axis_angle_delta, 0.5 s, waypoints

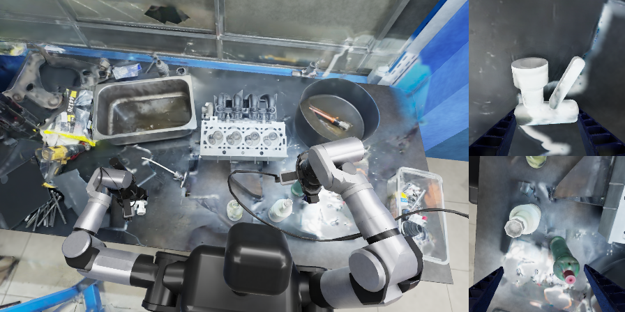R 334 -187 329, -1 10 -99, 97 22 1, 103. L 268 501 16, -16 -4 -99, -28 96 1, 71. Camera 62 36 1165, 39 3 -92, 10 -99 1

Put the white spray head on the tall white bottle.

right position: 0.0 0.0 0.0; rotation: 0.56 -0.02 -0.83 0.1; gripper: 10.3
left position: 0.1 0.0 2.3; rotation: -0.19 0.74 -0.65 0.3; gripper: 3.1
